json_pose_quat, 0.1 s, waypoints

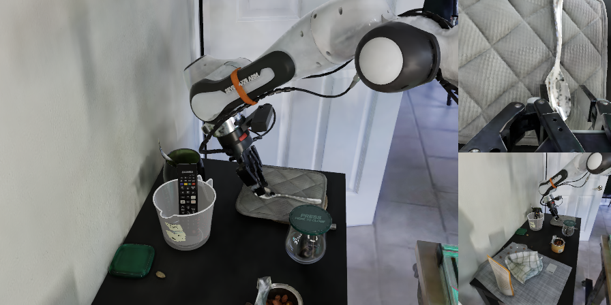R 497 -332 45, -51 14 -85, -1 98 17, 38. Camera 378 588 785, 18 -80 -57, -98 -21 0
{"arm": {"position": [0.497, -0.332, 0.045], "rotation": [0.261, 0.030, -0.961, -0.082], "gripper": 0.038}}

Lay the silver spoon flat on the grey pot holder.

{"arm": {"position": [0.499, -0.329, 0.045], "rotation": [0.262, 0.036, -0.960, -0.093], "gripper": 0.052}}
